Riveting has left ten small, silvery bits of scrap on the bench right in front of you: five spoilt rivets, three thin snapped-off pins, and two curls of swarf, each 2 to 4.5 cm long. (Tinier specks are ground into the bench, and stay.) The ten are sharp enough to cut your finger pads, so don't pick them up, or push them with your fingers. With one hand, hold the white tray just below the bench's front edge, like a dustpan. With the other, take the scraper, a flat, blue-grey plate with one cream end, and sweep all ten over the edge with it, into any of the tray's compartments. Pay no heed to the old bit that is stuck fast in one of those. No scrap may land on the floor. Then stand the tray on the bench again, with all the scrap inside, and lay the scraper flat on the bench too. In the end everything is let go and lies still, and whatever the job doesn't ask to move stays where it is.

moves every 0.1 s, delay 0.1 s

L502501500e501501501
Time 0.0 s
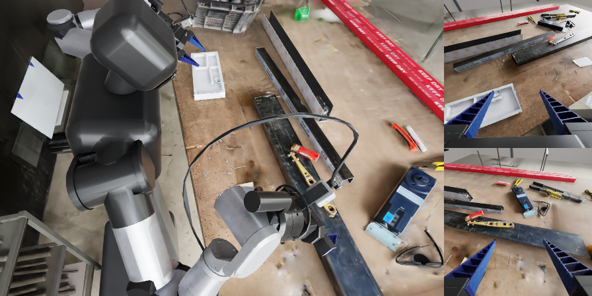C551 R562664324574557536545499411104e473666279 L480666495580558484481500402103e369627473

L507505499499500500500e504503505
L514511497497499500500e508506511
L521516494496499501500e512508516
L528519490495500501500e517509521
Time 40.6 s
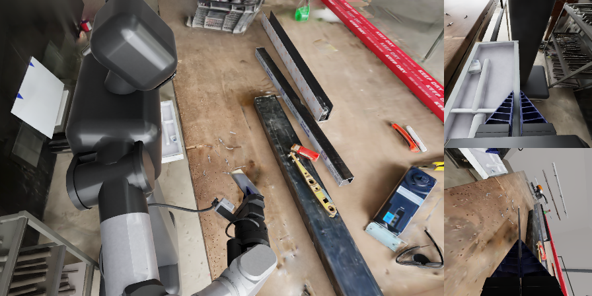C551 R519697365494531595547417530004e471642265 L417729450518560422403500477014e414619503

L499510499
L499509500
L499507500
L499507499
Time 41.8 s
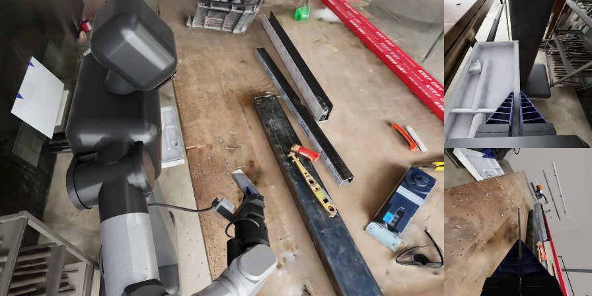C551 R519697365494531595547417530004e471642265 L417737450519560422403500477014e411626503

L498504499
L498504499
L499503499
L499503498
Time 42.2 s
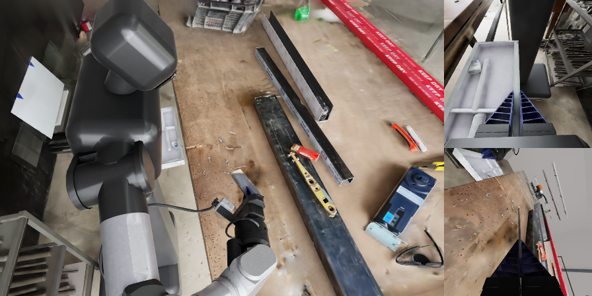C551 R519697365494531595547417530004e471642265 L417738451519560423403500477014e411628503

L498503498
L498503498
L498503499
L498503499
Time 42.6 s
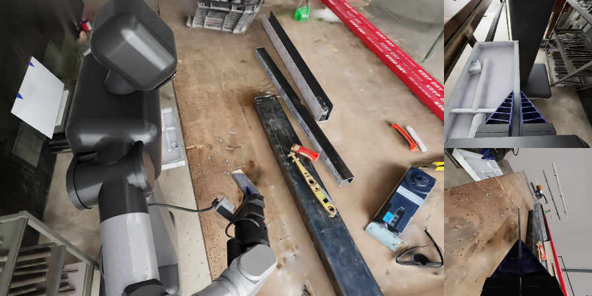C551 R519697365494531595547417530004e471642265 L418740450519560423403500477014e410629502

L498502499
L498501498
L498500498
L498499498
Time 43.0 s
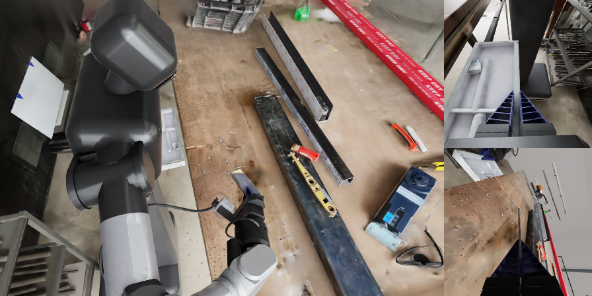C551 R519697365494531595547417530004e471642265 L417741451518561423403500477014e410630502

L498499498
L498499498
L498499498
L499499498
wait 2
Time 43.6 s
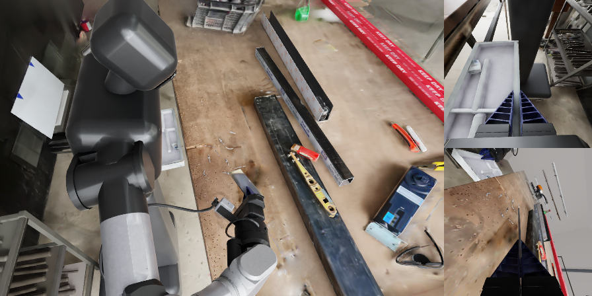C551 R519697365494531595547417530004e471642265 L417740450518560422403500477014e410630502

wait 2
L503500502
L506500503
L508500504
L507500504
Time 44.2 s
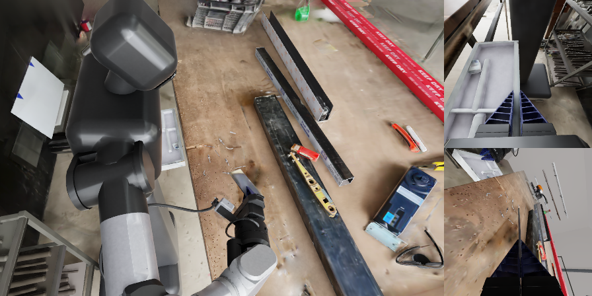C551 R519697365494531595547417530004e471642265 L418740450518560422403499477014e411630502

L507500505
L507500505
L507500505
L506500504
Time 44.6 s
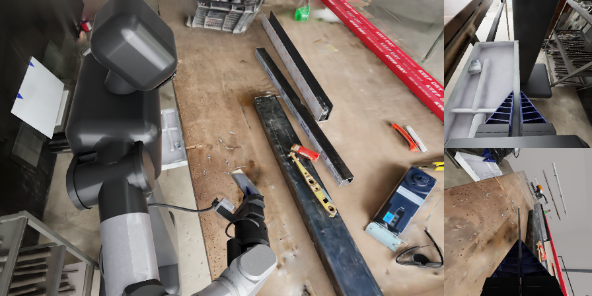C551 R519697365494531595547417530004e471642265 L420740451518560422403499477014e412630503

L505500504
L505500504
L504500503
L505500503
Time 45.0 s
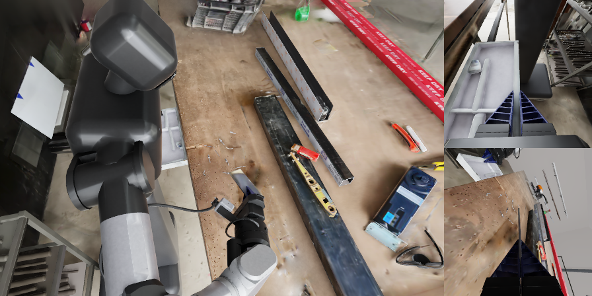C551 R519697365494531595547417530004e471642265 L422740452518560422403499477014e412629503

L505500503
L505500503
L505500503
L505500504
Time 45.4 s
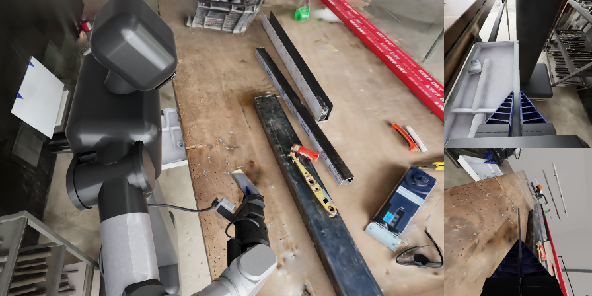C551 R519697365494531595547417530004e471642265 L423740452518560422403499477014e412629503

L505500504
L504501504
L505500504
L505500503
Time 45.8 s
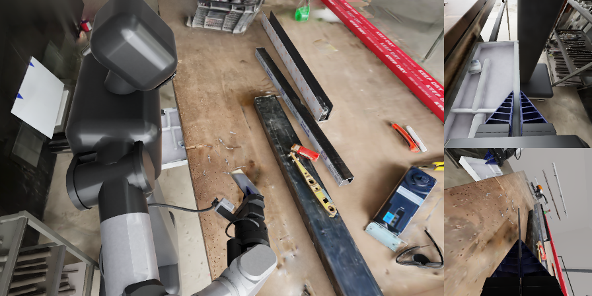C551 R519697365494531595547417530004e471642265 L424740453518560422403499477014e413629503

L504500502
L503500502
L502500502
L502500502
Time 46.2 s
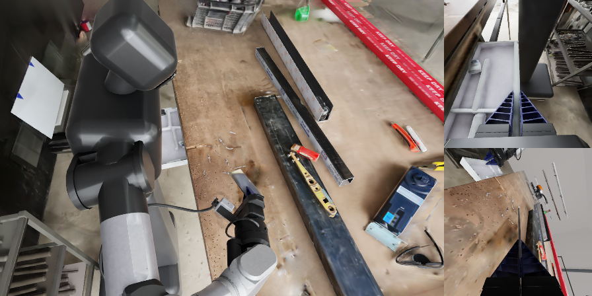C551 R519697365494531595547417530004e471642265 L425740453518560422403499477014e413629503

L501501502
hold
hold
hold
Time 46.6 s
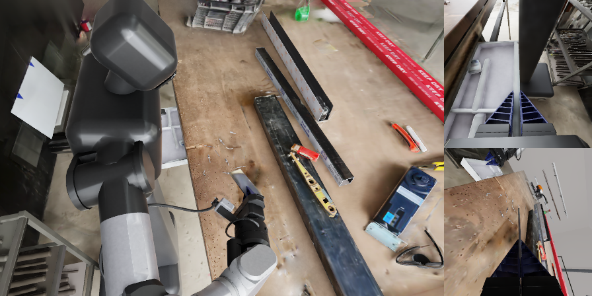C551 R519697365494531595547417530004e471642265 L425740454518560422403499477014e413629503

hold
L506500497500499499490
L511499495
L509499495500498500490
L508499497
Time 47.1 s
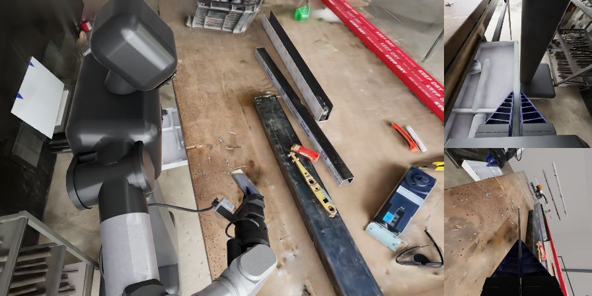C551 R519697365494531595547417530004e471642265 L428740453519560422403500476014e413629503

L509500497
L510499497500499500490
L509499497
L508499498500498500490
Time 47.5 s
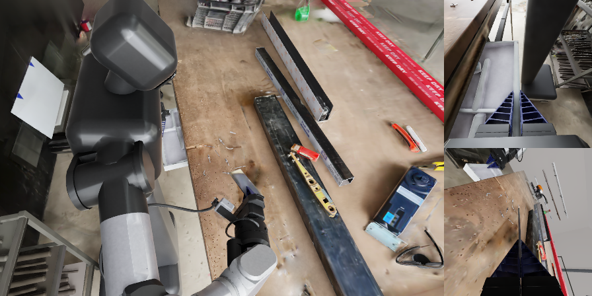C551 R519697365494531595547417530004e471642265 L431740452520560423403500474014e414629503

L508499497
L506500498
L506500498
L506500498
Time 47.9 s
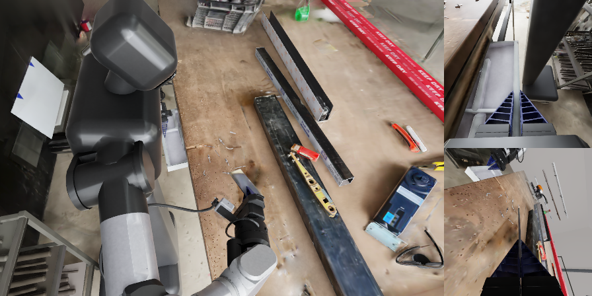C551 R519697365494531595547417530004e471642265 L434740451522560423404500473014e414629503

L505499497500499500490
L504499498
L504500499
L503500499
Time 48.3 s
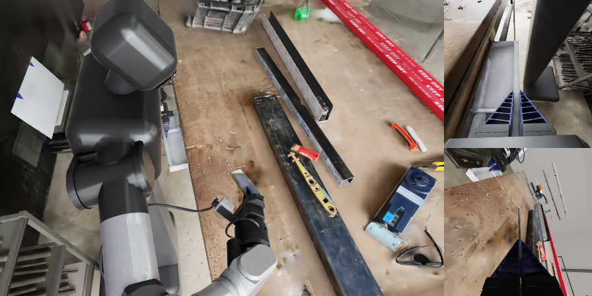C551 R519697365494531595547417530004e471642265 L436739450522560423404500472014e415629503

L503500499
L503500498
L503500499500499500490
L504499498
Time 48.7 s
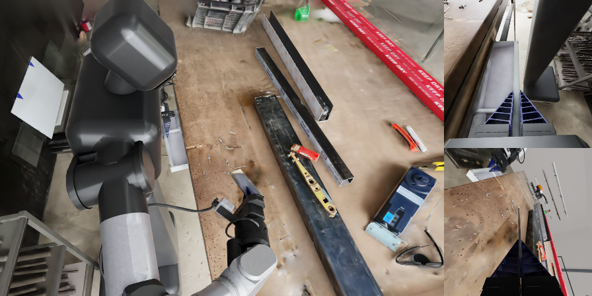C551 R519697365494531595547417530004e471642265 L437739450522560423404500472014e415629503

L503500498
L503500498
L504500498
L504500498500499500490
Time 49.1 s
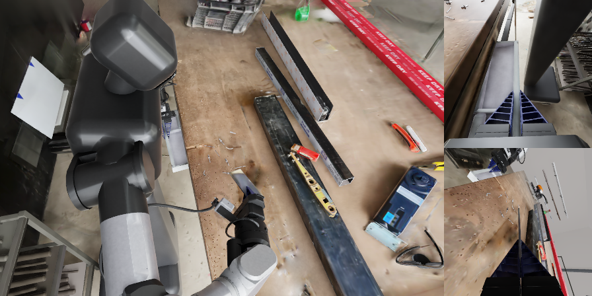C551 R519697365494531595547417530004e471642265 L438739449523560423404500471014e415629503

L503500498
L503500498
L502499498
L502500499
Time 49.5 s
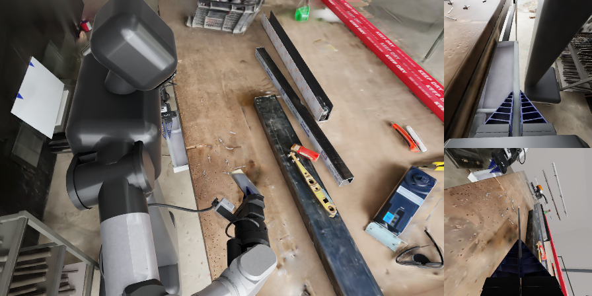C551 R519697365494531595547417530004e471642265 L439739449523560424404500470014e415629503

hold
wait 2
R502502509497501507508
R504504517493503513500
R505502521492503514500
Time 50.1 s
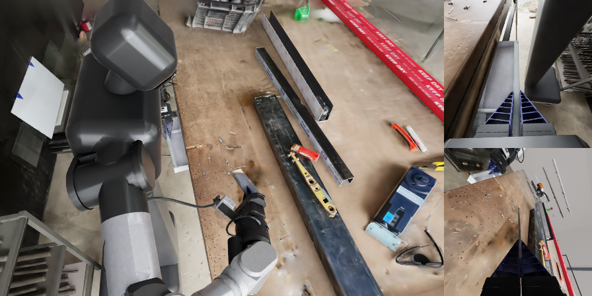C551 R520699367493533594554422531004e473642266 L440739449523560424404500470014e415629503

R504503521492503515500
R505503521492503515500
R505503521492502514500
R505503521492502514500
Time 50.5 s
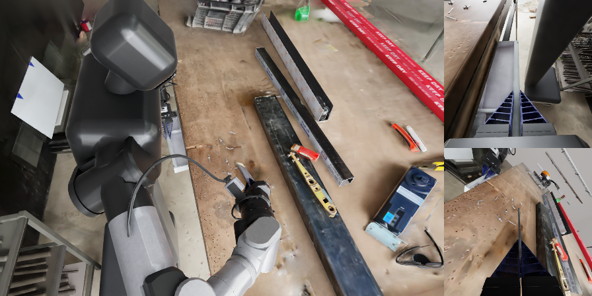C551 R522700376488543589574444537004e484639271 L440739449523560424404500470014e415629503

R507504520491503514500
R507504520491504514500
R506503520492503514500
R506504520492503515500
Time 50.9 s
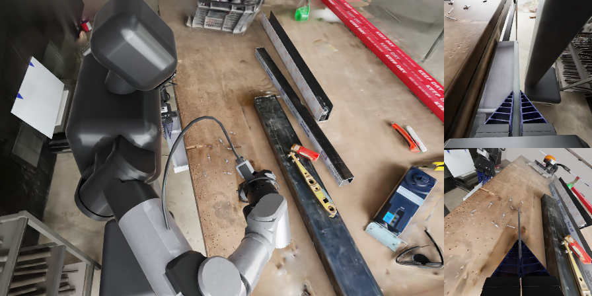C551 R524702385482551584586467538004e495637279 L440739449523560424404500470014e415629503

R507504520491503515500
R507504520491503514500
R508503520492503514500
R507507518494503511500
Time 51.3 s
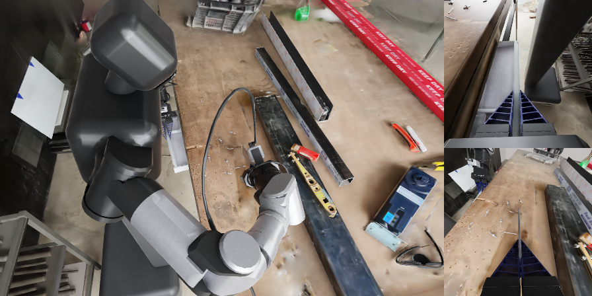C551 R526704393474556579593492537004e503637290 L440739449523560424404500470014e415629503

R507509518495503508500
R503512513497501504500
R503513511
R502515504
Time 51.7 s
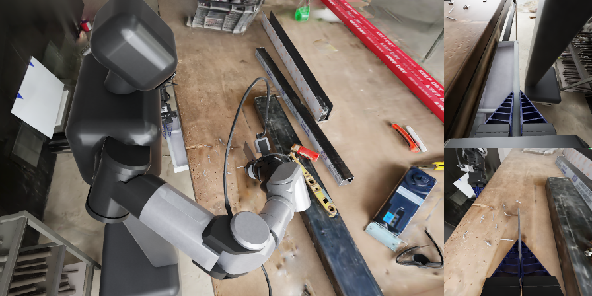C551 R527708399471557577594500535004e508639298 L440739449523560424404500470014e415629503

R501514501
R495509496
R488505494
R482505491
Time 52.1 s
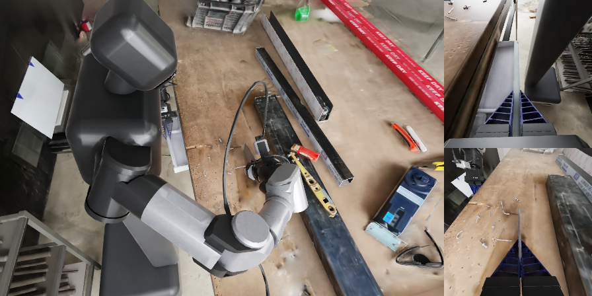C551 R526710400472556578594499534004e507641298 L440739449523560424404500470014e415629503

R481505492
R480505492
R480505491
R480505491
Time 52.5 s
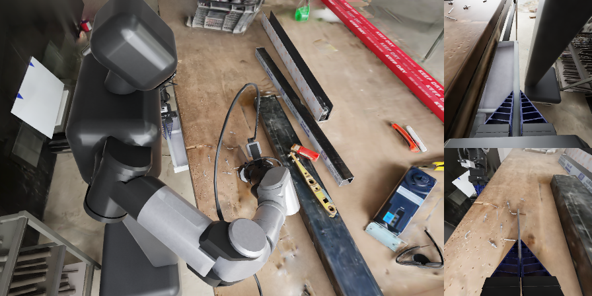C551 R519710397472556578594498534004e505639293 L440739449523560424404500470014e415629503

R481505491
R480505491
R480505491
R480505491
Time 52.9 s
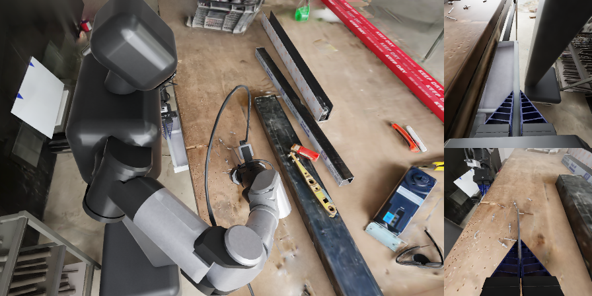C551 R513711395473556578594498534004e503638289 L440739449523560424404500470014e415629503

R481505491
R485504493
R489504494
R494504496499500501514
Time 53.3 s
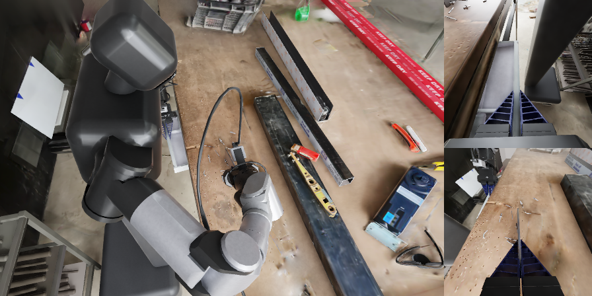C551 R508711394472556578594499535005e501637287 L440739449523560424404500470014e415629503

R497504496499500501506
R499502498
hold
hold
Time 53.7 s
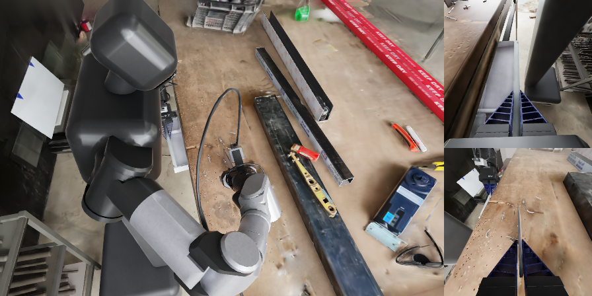C551 R507712393471557577594500535011e501637286 L440739449523560424404500470014e415629503

hold
hold
R500500500493500498500
R499499502487500495500
R498494506486499493500
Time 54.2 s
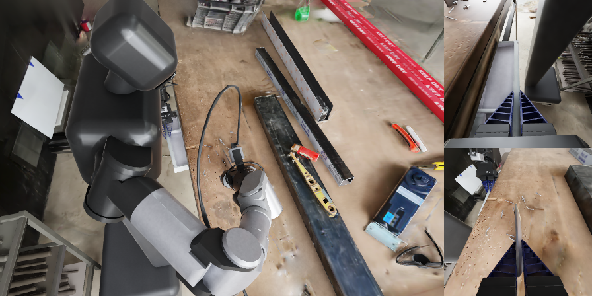C551 R508712393474565571594501533011e504632290 L440739449523560424404500470014e415629503

R496495505486498494500
R496495504485498494500
R497496504485498494500
R496496504485498494500
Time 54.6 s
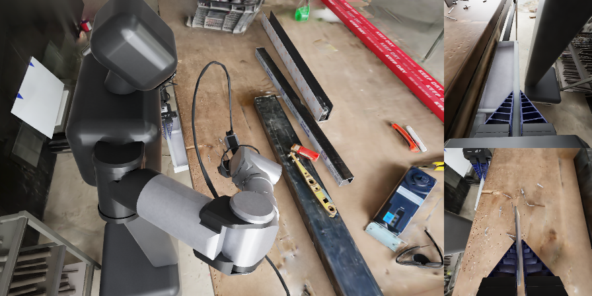C551 R507711394479579558594501533011e510620299 L440739449523560424404500470014e415629503

R497497504485498494500
R498497503492498496495
R499498501498499498495
R500501499499500500495
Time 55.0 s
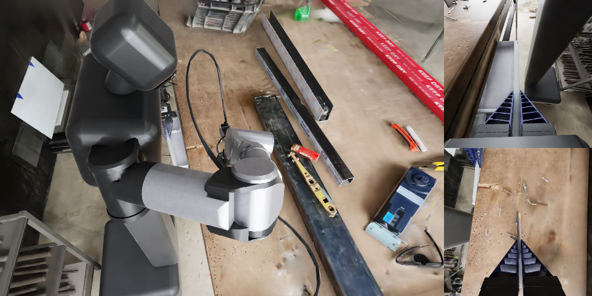C551 R506710395484588544594500534004e513613309 L440739449523560424404500470014e415629503

R499500499
hold
hold
R502489497500496500508
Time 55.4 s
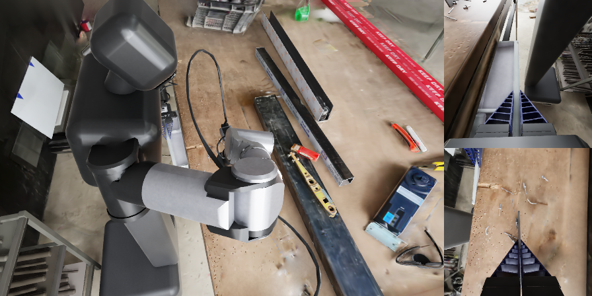C551 R506710395484588544594500534004e513612309 L440739449523560424404500470014e415629503

R505478495500492500500
R508482499501495499500
R505493502
hold
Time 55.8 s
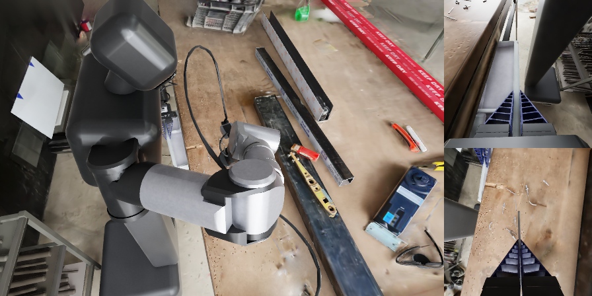C551 R507705393481588542591500541004e512611307 L440739449523560424404500470014e415629503

R501499501
R501499501
hold
R497500498501493500500
R494500496501485500500
R493501494500483500500
R492501495501483500500
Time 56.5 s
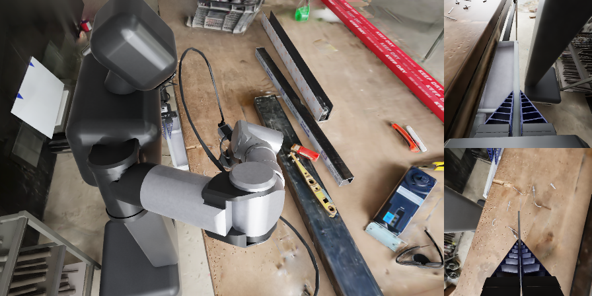C551 R506705392474588539582499557004e512613307 L440739449523560424404500470014e415629503

R491501494501483500500
R491502494501483500500
R491501495501483500500
R491502495500483500500
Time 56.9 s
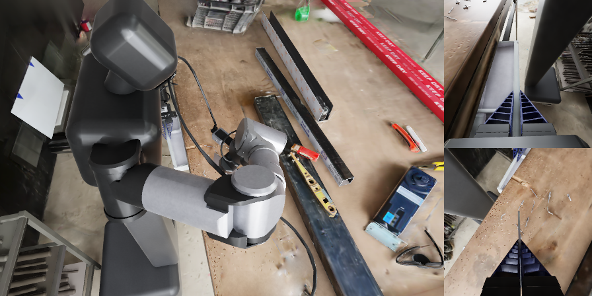C551 R502705389465588533565497576004e513616308 L440739449523560424404500470014e415629503

R492501495500483500500
R491501495501482500500
R491501494501482500500
R491501494501483500500
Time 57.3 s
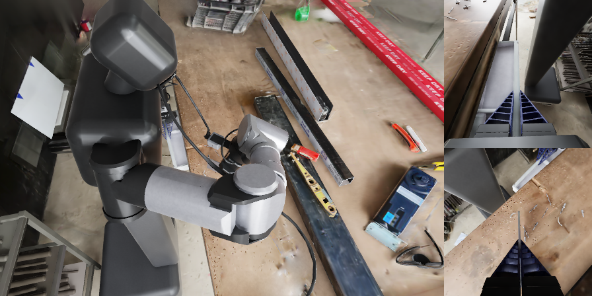C551 R499705387458588523542496591004e514618310 L440739449523560424404500470014e415629503

R492501495501483500500
R491502494500483500500
R491502495500483500500
R492502495501484499500
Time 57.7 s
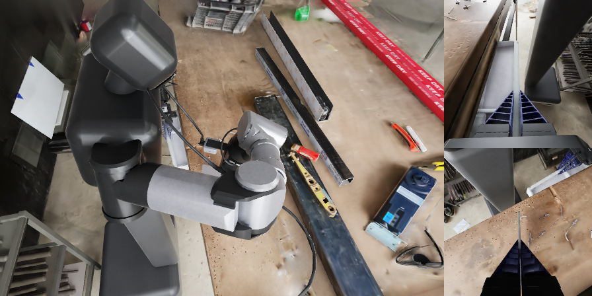C551 R495706384454588512518495598004e515620313 L440739449523560424404500470014e415629503

R495506497501490499500
R497510498500495500500
R498513499
R499514499
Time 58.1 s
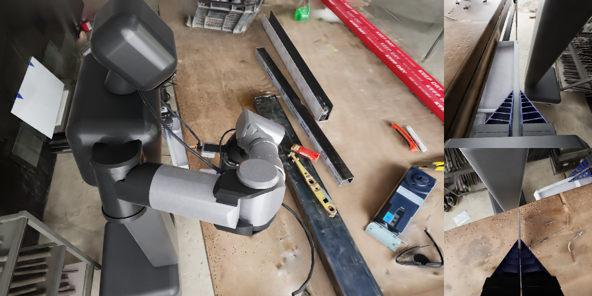C551 R494709383454588509508494600004e515622316 L440739449523560424404500470014e415629503

R499509506
R500503512e502499513
R501502516e502498516
R502502516
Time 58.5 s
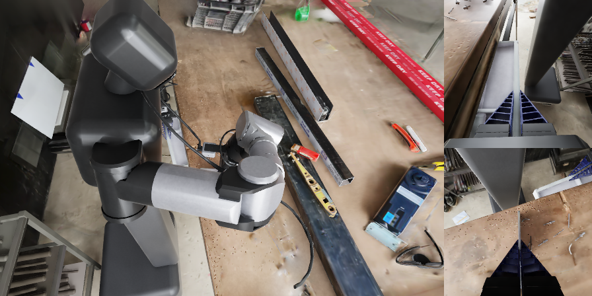C551 R494710387453588509508494600004e516623319 L440739449523560424404500470014e415629503

R501502516501500500500
R501502515
R501501516
R501501517
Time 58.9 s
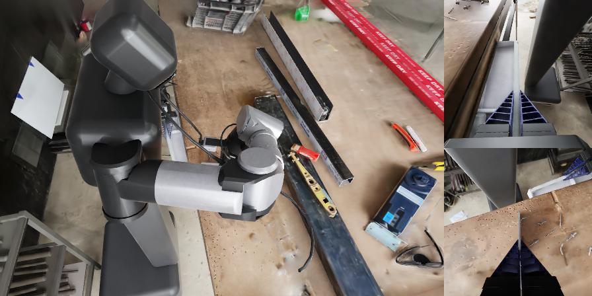C551 R495711394453588510508494599004e516624325 L440739449523560424404500470014e415629503

R502501516501500500500
R502501516
R501502516
R501502516
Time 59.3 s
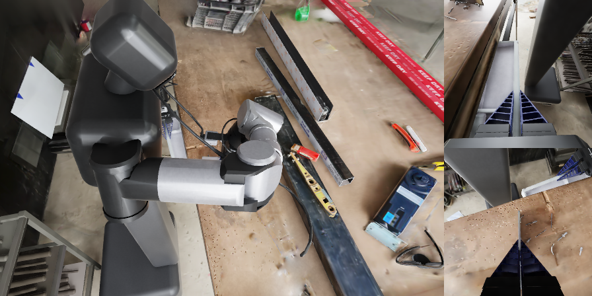C551 R496711399453588510509493599004e516625330 L440739449523560424404500470014e415629503

R501501516501500499500
R501501516
R502501516
R502501517
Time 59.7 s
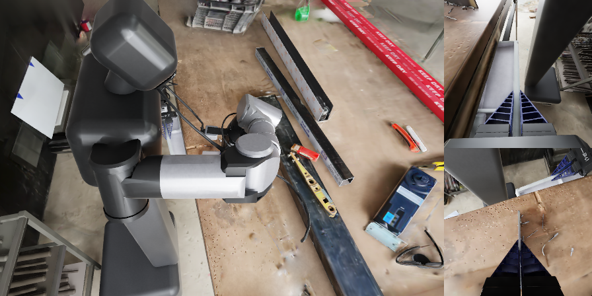C551 R496711406454588511508492599004e515626336 L440739449523560424404500470014e415629503

R502501517501500500500
R501501517502500500500
R501501516502500500500e497498513
R501502517502500500500e497498513
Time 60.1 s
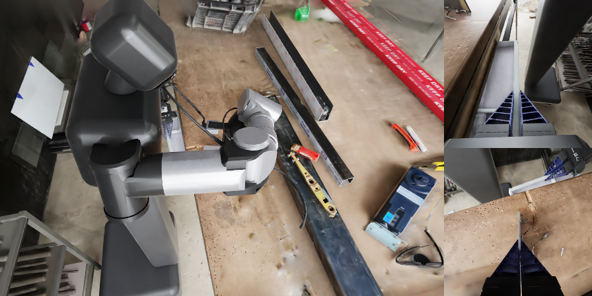C551 R496711413454588513509490599004e514627341 L440739449523560424404500470014e415629503

R503502516502500499500
R502502516
R501502517502500499500
R501502517502500499500
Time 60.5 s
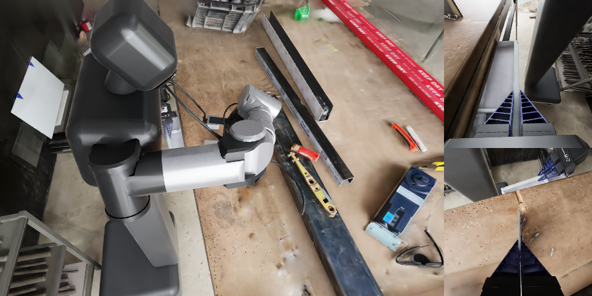C551 R497711420454587516509487599004e513627347 L440739449523560424404500470014e415629503

R502502517502500500500
R502501517502500500500
R501501516502500500500
R500501516502500499500
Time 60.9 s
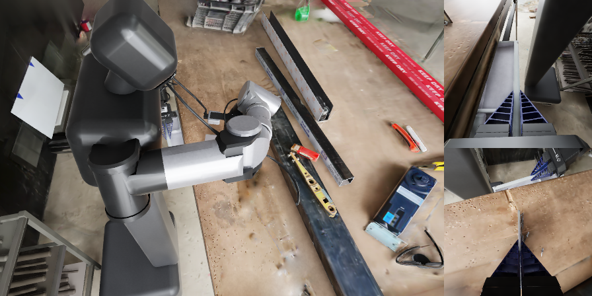C551 R498711426454587518509484598004e511628352 L440739449523560424404500470014e415629503

R501502517502500499500
R501502517502499500500
R501501513
R501501509
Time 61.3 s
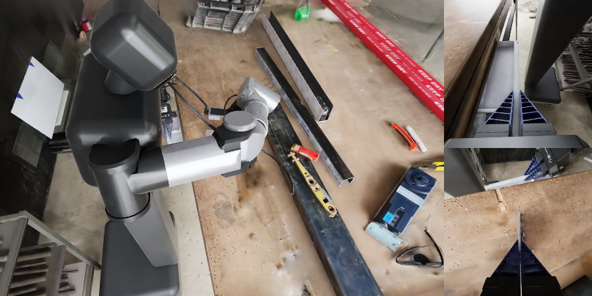C551 R498711434454586521508481598004e509629356 L440739449523560424404500470014e415629503

R500489501498504500500
R499476494496508500500
R499481495498505500500
R498494499
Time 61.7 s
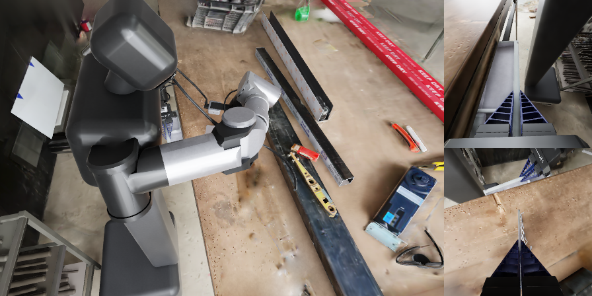C551 R499705433456587521515484598004e509626357 L440739449523560424404500470014e415629503

R498501500e499495501
Re499495502
hold
hold
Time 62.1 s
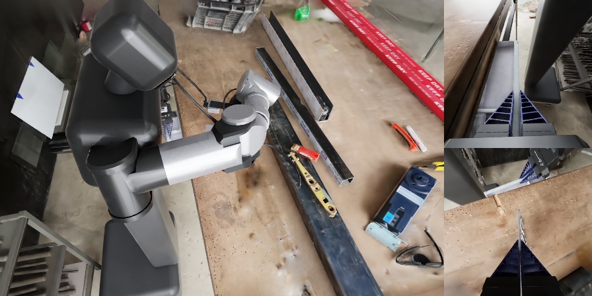C551 R498705433456587521515484598004e510625356 L440739449523560424404500470014e415629503

hold
hold
R504500502499508501500
R509500505498516501500
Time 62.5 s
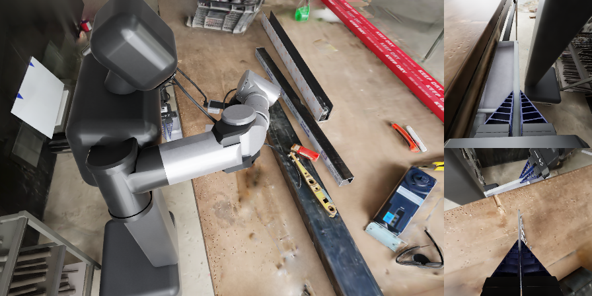C551 R499705433456587523520485597004e510624356 L440739449523560424404500470014e415629503

R511501505498518501500
R510501505498518501500
R510501505498518502500
R510501505499518502500
